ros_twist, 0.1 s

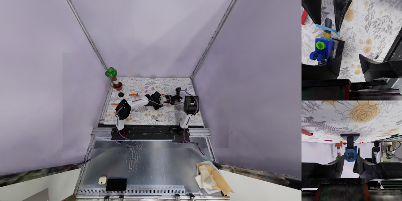R 339 -158 87, 1 73 -69, -100 4 2, 46. L 267 -78 79, 16 -52 -84, -96 -29 0, 60. Camera -175 -4 972, 50 0 -87, 1 -100 0

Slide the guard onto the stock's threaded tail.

right_twist: {linear: {x: 0.007, y: 0.031, z: 0.000}, angular: {x: 0.00, y: 0.00, z: 0.00}}
right_gripper: {position: 0.000}
left_twist: {linear: {x: 0.000, y: 0.000, z: 0.000}, angular: {x: 0.00, y: 0.00, z: 0.00}}
left_gripper: {position: 0.060}
